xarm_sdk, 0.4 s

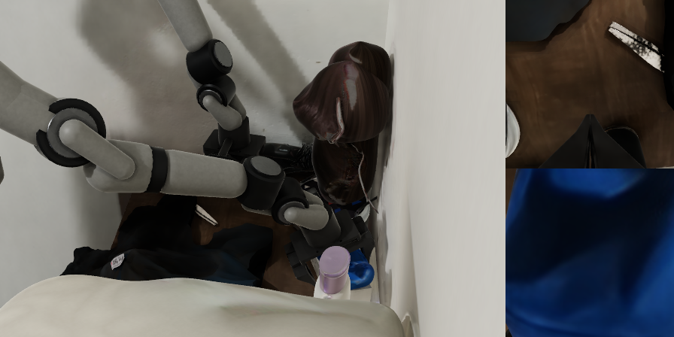R 621 -9 51, 34 14 -93, 87 33 37, 89. L 420 198 58, 4 -2 -100, -98 19 -4, 0. Camera 597 -948 934, -10 80 -59, 99 13 0
right.set_servo_cartesian([621.3, -8.7, 51.2, 158.4, -0.6, 110.8])
right.set_gripper_position(839)
left.set_servo_cartesian([420.1, 198.0, 57.9, -177.7, -0.5, -100.9])
left.set_gripper_position(0)

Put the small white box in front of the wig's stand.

right.set_servo_cartesian([618.6, -10.5, 51.5, 158.4, -0.6, 110.8])
right.set_gripper_position(784)
left.set_servo_cartesian([420.5, 199.0, 68.3, -178.1, 0.6, -96.9])
